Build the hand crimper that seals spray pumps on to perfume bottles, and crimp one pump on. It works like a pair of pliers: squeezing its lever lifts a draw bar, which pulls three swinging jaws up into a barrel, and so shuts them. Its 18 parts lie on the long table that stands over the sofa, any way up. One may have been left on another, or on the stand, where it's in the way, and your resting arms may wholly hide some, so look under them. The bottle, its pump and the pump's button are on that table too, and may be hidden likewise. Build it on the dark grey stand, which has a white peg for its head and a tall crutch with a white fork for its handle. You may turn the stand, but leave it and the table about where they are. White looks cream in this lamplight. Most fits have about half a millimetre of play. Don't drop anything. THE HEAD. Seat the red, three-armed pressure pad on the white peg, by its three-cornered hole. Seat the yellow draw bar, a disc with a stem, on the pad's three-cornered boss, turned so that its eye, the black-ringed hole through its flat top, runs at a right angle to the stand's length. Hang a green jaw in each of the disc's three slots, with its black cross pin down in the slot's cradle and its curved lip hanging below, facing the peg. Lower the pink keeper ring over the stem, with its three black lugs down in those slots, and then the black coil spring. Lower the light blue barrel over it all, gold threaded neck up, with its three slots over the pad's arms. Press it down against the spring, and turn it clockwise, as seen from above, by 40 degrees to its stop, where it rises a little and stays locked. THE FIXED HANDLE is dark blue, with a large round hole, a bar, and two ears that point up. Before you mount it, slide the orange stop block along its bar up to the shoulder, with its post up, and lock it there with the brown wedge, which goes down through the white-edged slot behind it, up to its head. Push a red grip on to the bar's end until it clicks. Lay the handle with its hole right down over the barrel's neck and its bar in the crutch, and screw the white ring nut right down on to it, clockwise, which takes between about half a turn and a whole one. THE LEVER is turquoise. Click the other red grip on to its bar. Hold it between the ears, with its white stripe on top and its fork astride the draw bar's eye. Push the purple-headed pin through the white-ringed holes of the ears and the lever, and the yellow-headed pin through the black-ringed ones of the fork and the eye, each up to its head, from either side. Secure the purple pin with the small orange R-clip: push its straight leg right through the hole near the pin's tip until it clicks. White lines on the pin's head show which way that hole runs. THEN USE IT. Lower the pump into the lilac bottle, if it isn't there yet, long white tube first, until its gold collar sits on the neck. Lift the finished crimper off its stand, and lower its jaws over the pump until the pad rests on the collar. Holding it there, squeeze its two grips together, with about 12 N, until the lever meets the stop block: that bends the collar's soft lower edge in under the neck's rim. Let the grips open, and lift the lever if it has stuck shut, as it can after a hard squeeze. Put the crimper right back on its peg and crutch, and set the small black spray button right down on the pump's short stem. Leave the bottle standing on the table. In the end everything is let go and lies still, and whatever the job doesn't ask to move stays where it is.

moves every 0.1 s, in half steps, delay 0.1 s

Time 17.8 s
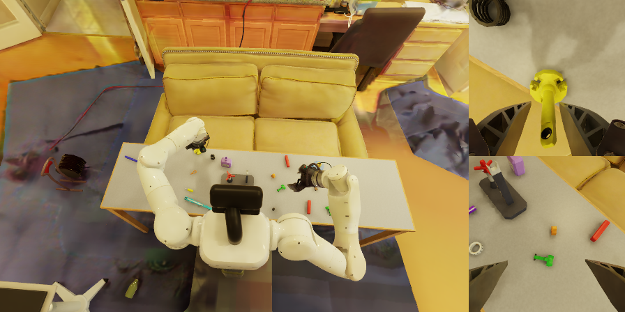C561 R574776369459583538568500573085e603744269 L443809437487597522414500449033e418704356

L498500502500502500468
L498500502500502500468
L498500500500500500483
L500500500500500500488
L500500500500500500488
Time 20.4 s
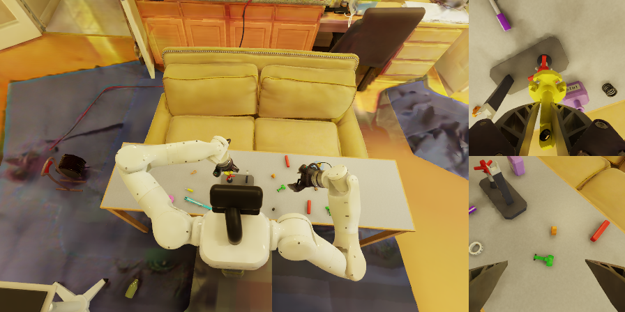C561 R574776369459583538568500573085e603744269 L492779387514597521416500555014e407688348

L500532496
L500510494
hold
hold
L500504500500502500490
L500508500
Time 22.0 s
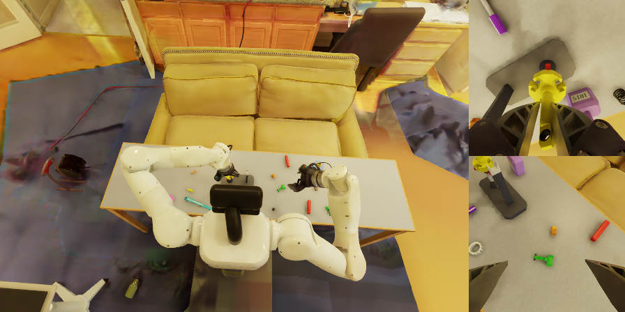C561 R574776369459583538568500573085e603744269 L492788386514597521418500557014e408693350

hold
L500500500
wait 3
L500500500500500500515
L500500500500500500515
L500500500500500500511
hold
hold
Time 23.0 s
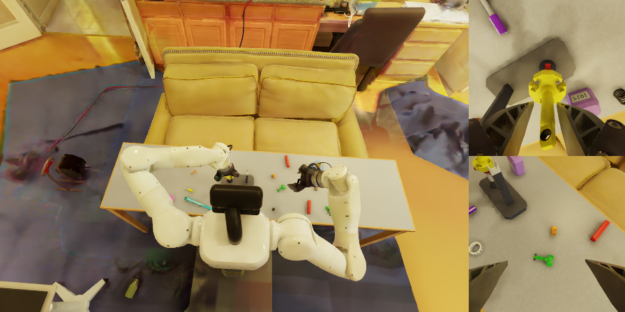C561 R574776369459583538568500573085e604744270 L492788386514597521418500557027e408693350

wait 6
R467516510500488500460 L495468492
R435534518500476500460 L489434487
R407548524498464504473 L480414493499476490500
R394556529498458504491e529476568 L470412496497452482500
R384550534500456506500e528472584 L464418498495442480500
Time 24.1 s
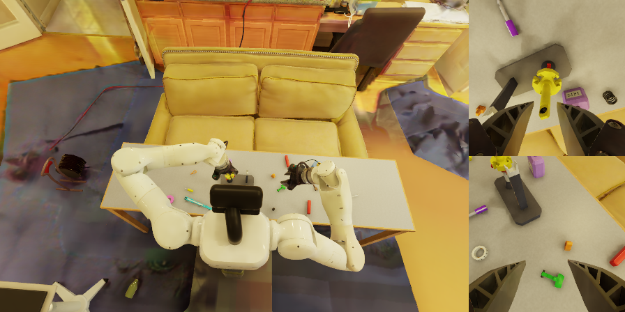C561 R556784374449582528549501587044e604745281 L488774383516597520408507540027e402688343

R384544530500456506500 L464424498495440478500
R386542532500456506500 L462442499492438476500
R384542532503458508500 L462458497490438477500
R407558524503468508500e465520574 L462478497488438477500
R429572517501476508500e472514554 L462490497488438475500
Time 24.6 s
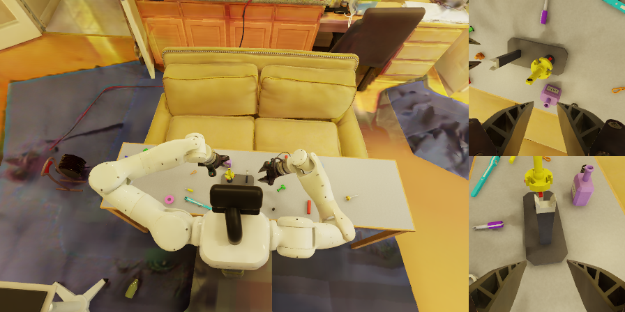C561 R530795382438578510516500599044e602747300 L479762382523594523405527487027e390688329

R453566509498486504500 L460498495486440475500
R460548505 L461500493484440475500
R480524503 L461500493482440475500
R492506501 L461500493482440475500
Re512486505 L462502495480440475500
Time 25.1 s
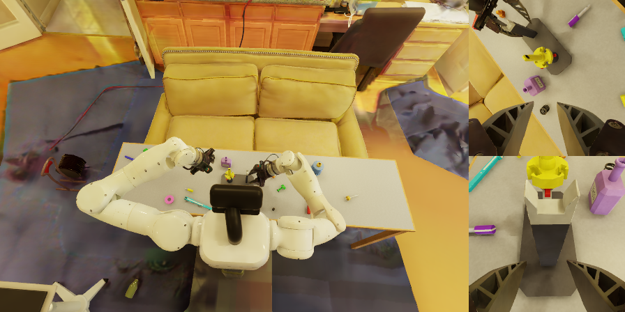C561 R520807383435576504507501600044e597750307 L467760381532591526442541429027e382696313

Re514484505 L461502493480440473500
R504502500 L462502495480440473500
L461504493478442473500
L461514493476442474500
L460526495476442472500
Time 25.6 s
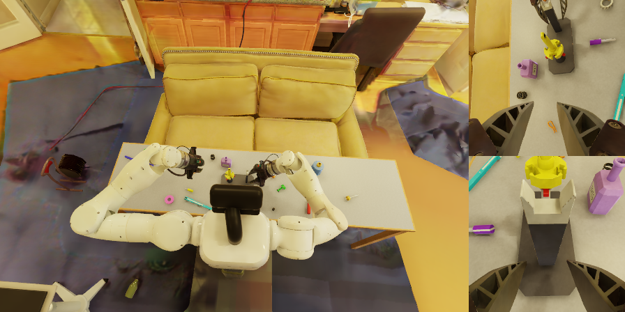C561 R520807384436576504507500600044e598748308 L458761380539587528500531405027e378702298

L458546495474442472500
Re510486503 L458560495472442472500
Re512486505 L459566493472446474500e501500460
L461566493474450476500e502494466
L474540496485472489500
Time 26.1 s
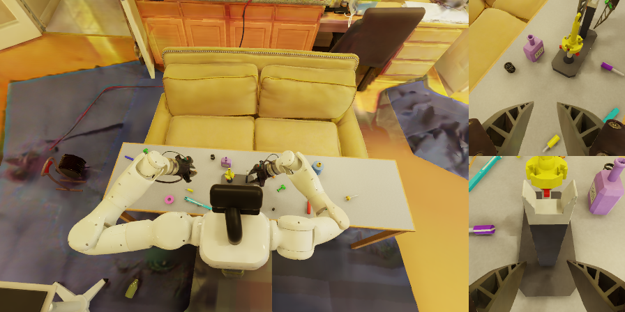C561 R520807383436576504507500600044e599747308 L449773379546583530548505412027e378706287

L490514497496494498500
hold
hold
hold
hold
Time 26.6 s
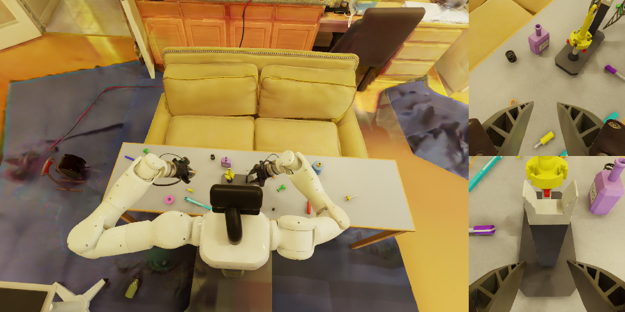C561 R520807383435576504507501600044e599747309 L447776379547583530554500416027e379706285

hold
R490512503
R478524503
R472530502
R474528502
R484520501
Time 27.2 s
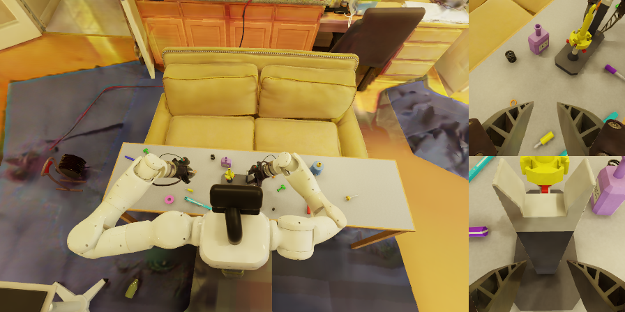C561 R516812384436576505507500600044e597749310 L447776379547583530554500416027e379706285

R492508499
hold
R498500498500500500460
R498500498500500500460
R498500498500500500471
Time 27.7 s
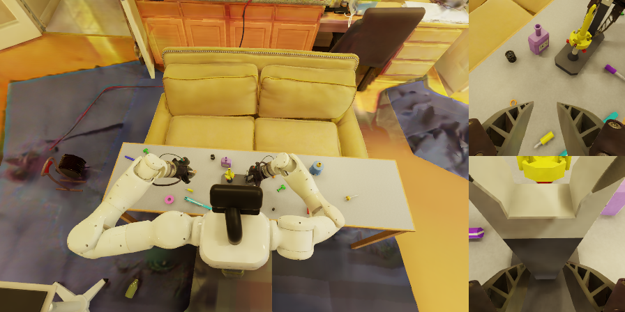C561 R515813384435576504507501600022e596750310 L447776379547583530554500416027e379706285

R498500500500500500479
R498500500500500500479
R498500500500500500479
R498500500500502500490
R498500498500504500490
R498500494500508500490
R497500490500512500490
